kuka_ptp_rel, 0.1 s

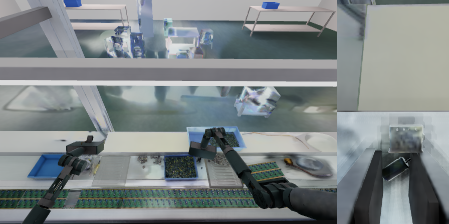R joints -65 96 85 -49 -2 75 22, 560 -213 13, 0 1 -100, -25 -97 -1, 12. L joints -80 -89 103 -103 16 46 -18, 606 416 152, 75 2 -66, 0 -100 -3, 80. Torso joints 252. Base. Camera 106 -2 893, 71 -2 -70, -1 -100 1

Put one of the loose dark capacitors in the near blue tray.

R: PTP_REL {A1 -0.25, A2 0.00, A3 -0.08, A4 -1.51, A5 0.01, A6 1.14, A7 0.00}
R: GRIP(0.0)
